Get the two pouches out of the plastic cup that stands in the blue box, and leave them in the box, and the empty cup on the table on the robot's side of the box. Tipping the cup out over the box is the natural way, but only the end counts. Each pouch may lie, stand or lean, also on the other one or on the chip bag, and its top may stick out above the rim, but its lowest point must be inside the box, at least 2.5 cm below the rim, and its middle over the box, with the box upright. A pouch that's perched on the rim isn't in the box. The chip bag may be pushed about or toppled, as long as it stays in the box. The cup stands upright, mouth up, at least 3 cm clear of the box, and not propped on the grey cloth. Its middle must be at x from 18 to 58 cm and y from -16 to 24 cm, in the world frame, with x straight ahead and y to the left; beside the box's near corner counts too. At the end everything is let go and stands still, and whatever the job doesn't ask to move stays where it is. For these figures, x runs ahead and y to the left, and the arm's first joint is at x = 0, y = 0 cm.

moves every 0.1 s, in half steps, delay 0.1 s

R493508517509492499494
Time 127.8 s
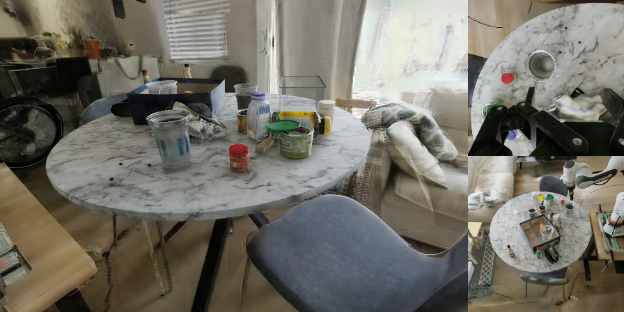C527 R446488395505595470421522557089e360400330

R487516534519486499494
R476528556526480499490
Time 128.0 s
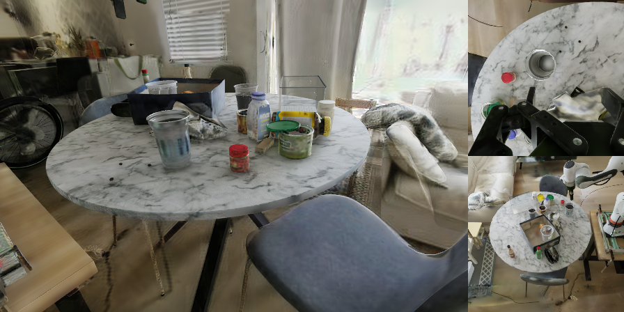C527 R446489397507596473420521556082e360400330

R466532569532476500495
R459534573534474500491
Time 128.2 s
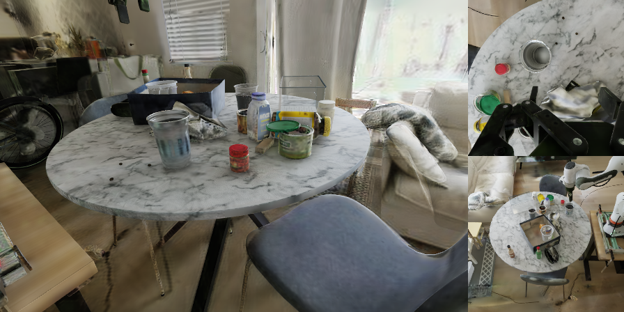C527 R445492402508598480417518553077e359400329

R457534575534474500495
R456532573534474500490
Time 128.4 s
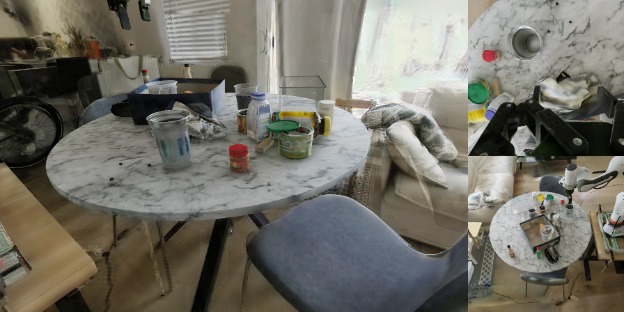C527 R442495408509599488414514549072e359400328

R458532572534474500494
R459532573534474500491
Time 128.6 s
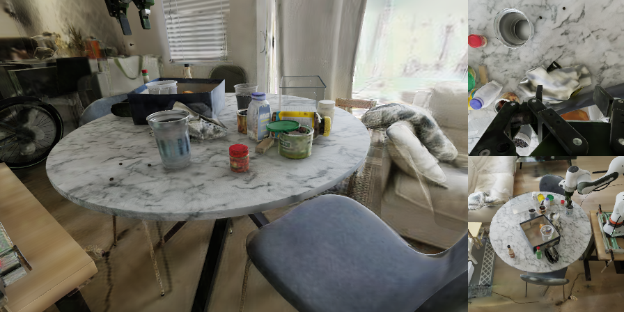C527 R440498414510599496411511544066e358400328

R461532572534474500495
R461532572533476498489
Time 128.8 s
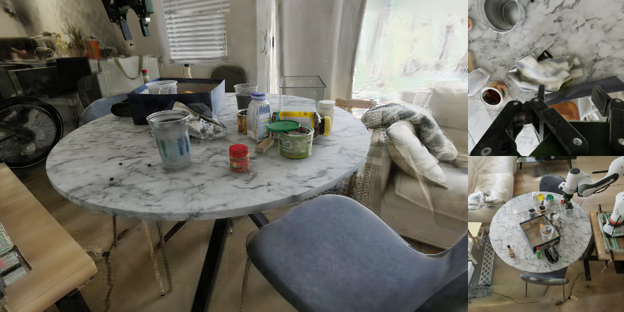C527 R438500419510599503409508541063e358400328

R464532573533476498495
R462534574533474498491
